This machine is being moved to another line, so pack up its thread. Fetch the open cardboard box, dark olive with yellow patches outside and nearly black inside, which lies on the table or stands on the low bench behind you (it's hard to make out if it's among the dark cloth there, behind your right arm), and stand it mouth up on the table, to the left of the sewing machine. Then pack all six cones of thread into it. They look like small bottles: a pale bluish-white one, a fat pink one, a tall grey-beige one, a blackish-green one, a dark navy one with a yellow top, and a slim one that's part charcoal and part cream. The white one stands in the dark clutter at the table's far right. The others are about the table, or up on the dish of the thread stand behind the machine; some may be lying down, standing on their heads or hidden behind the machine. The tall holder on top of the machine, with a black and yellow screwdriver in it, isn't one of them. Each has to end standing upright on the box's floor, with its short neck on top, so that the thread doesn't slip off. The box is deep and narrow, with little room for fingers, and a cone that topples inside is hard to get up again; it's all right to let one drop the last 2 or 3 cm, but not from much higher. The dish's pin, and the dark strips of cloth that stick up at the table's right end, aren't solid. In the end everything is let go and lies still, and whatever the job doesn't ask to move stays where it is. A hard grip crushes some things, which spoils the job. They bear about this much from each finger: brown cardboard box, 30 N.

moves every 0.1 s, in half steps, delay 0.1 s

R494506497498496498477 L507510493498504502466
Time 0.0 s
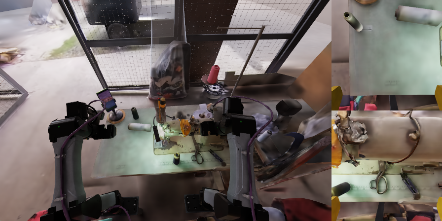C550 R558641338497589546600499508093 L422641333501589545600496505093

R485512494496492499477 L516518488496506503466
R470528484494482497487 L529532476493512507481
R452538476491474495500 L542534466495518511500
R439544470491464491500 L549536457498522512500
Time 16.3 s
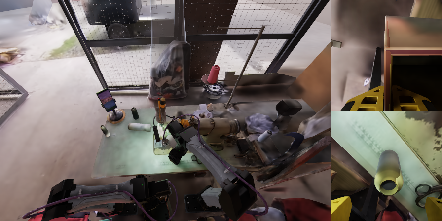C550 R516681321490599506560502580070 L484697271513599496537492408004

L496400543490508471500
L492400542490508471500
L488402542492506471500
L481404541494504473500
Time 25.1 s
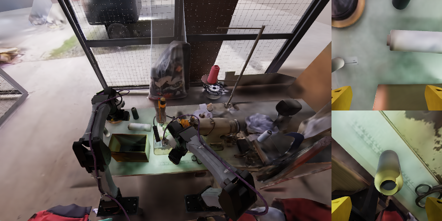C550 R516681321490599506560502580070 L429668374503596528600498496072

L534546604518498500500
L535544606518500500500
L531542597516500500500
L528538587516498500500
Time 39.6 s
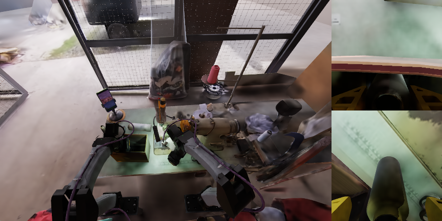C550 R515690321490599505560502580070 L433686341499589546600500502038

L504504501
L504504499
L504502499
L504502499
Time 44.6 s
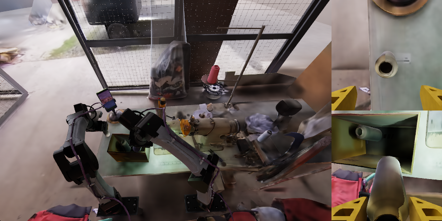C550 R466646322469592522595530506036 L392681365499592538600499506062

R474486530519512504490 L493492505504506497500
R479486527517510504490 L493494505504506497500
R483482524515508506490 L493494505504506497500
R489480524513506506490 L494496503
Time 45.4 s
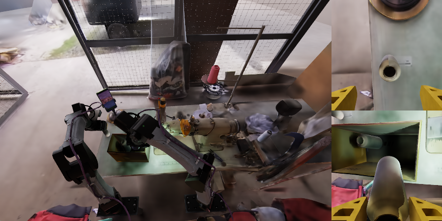C550 R463647324471592528596529503036 L391680366500591541600498503062

R494484513507502505490
R497490508
R499498506
R500504502 L501502496
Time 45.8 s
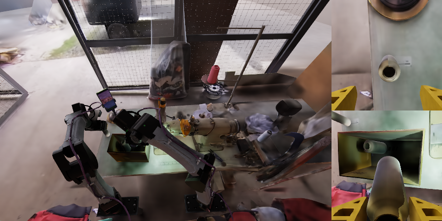C550 R462644326469589532595532504036 L391680366501591541600498502062

hold
hold
hold
hold
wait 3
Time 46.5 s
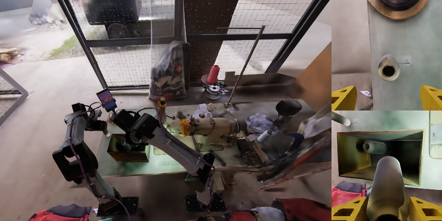C550 R462644326469590532595532504036 L391680366501592540600498502062

R496508503499500496490 L500508502
R493516505497498492490 L501514506
R491530507496500486490 L501526510
R497540505494500483490 L502536516
R504548499491500481490 L500540518
R508550497491498481490 L503542520
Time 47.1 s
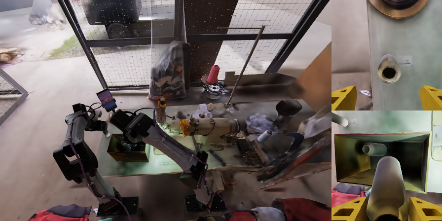C550 R459649329472591531596528503036 L391682366501592539600497502062

R506558499489498481490 L500536518
R504572499487498478490 L502530518
R500590502484498472490 L502528518
R496600501482498470490 L504528518
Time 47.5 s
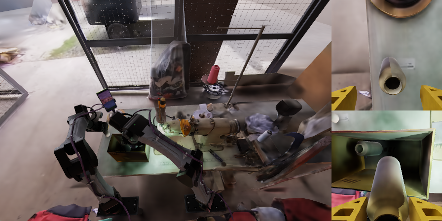C550 R457655329477593528597523502036 L391686368502592539600497502062

R500600500482498470490 L504530518
R502590498482498474490 L506532515
R507572495485498480490 L508526513
R509564493488498484490 L508520511
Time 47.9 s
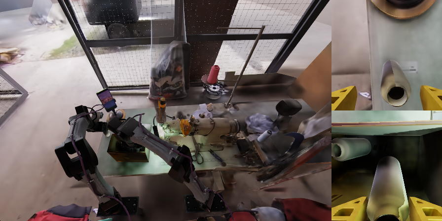C550 R455671331489597521599511501036 L390689369501592539600497503062

R513554492488498484490 L508516511
R513556492488498484490 L508514511
R511554494488498485490 L510514511
R513550494488498487490 L509516509
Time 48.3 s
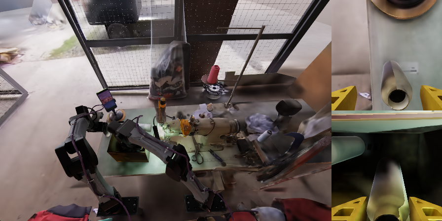C550 R454677331494598518600506501036 L390689369501592540600497503062

R515542492490498489490 L509514507
R515538492490498489490 L505510503
R515538492490498489490 L498502502
R515538492490498489490 L496500501
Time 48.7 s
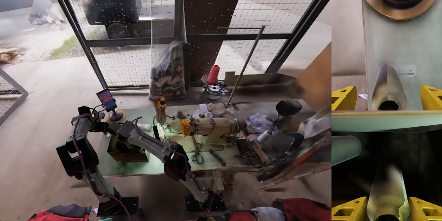C550 R454681331495598517600505501036 L391691370502592540600497503062

R517540492490498489490
R517542490490498489490
R517536490491498491490
R517528490491498491490
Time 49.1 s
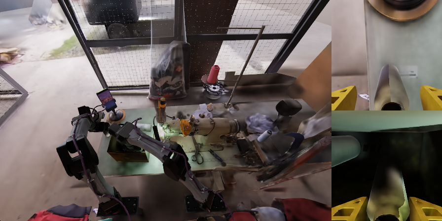C550 R454684331496599517600504500036 L391691370500592540600498503062

R517522490491498491490
R517518490491498491490
R519518489491498491490
R517518492493498493490
R517516492493498493490
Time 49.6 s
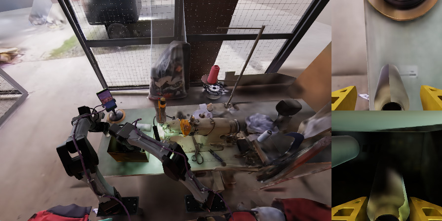C550 R454685332497599517600503500036 L391691370500592540600498503062

R513514492493498495490
R509506489494498497490
R505504489495498497490
R505502489
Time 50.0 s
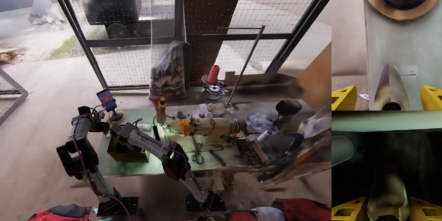C550 R455687332498599515600502501036 L391691370500592540600498503062

R505502491
R505502491
R505502493
R505502493
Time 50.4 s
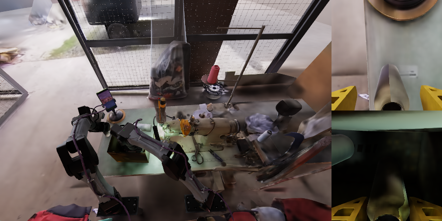C550 R455687331498599514600502501036 L391691370500592540600498503062

R503500495
hold
hold
hold
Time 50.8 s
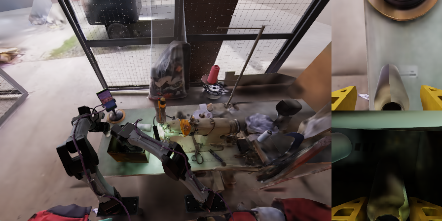C550 R456687331500599513600500501036 L391691370500592540600498503062

hold
hold
R498500502500500502514 L500498500500500500460
R498500502500500502508 L500498500498500500460
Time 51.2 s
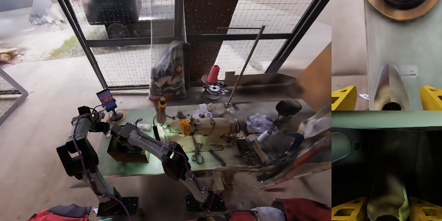C550 R456687331500599513600500501036 L391691370500592540600498503053

R496500501500500502507 L500498500500500500460
L500498500500500500472
L500498500500500500472
L500498500500500500472
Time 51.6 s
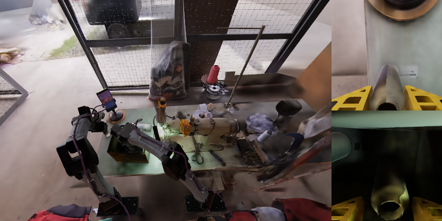C550 R456687330500599513600500501044 L391691370500592540600498503028

R500470500503500506500
R502440498505500509500
R502432498507500509500
R503404495510500515500 L500488500
R505384495515500520500 L500476500
R509390495515500520500 L500474500
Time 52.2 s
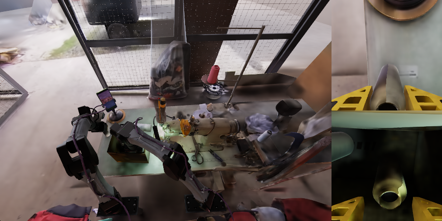C550 R456683330499599513600501501044 L391691370501592540600498503028

R506384483519502522500 L510442501
R503386475521502521500 L520414501
R505400459527504519500 L534396499508500503490
R510410452531508518500 L546386494510498503490
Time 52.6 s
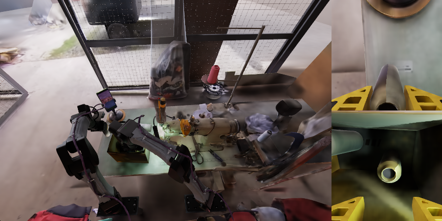C550 R456672327492598517600508502044 L393687369502593537600497502028

R516424455532512516500 L546390486510496503490
R524430470537514521540 L546384486513496504490
R534434483542516525540 L546384486515494504490
R532440496538516525525 L539402487513494504490
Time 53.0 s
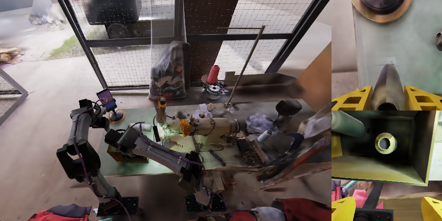C550 R461666317490596526600509504072 L401676368503593538600497501028

R537428507538514529500 L543402486513494504490
R542426514539512533500 L544400484513494504490
R537438517534510526500 L534414485512494502490
R541430519534508528500 L538408483514494502490
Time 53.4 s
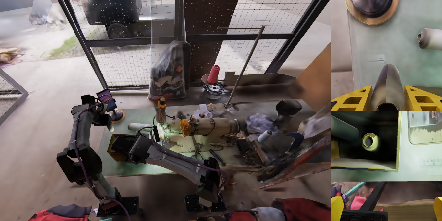C550 R470662314486592536599514502086 L408667367502592539600497501028

R544426524536506529500 L541404478517492504490
R562428526536504525500 L553398477517494504490
R569414533538504527500 L561392474519494504490
R565408548540502525500 L560392470517494504490
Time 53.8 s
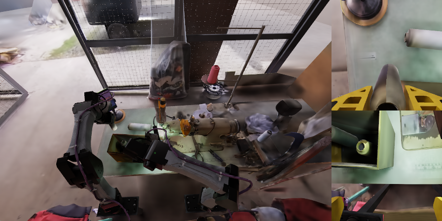C550 R479657313479587544598522503086 L416658364502591540600497501028

R566414556539502521500 L558400464514492502490
R563420564539502517500 L559412458512492502490
R561422564538500515500 L560420449510492501490
R560424569538500513500 L559432442508490501490
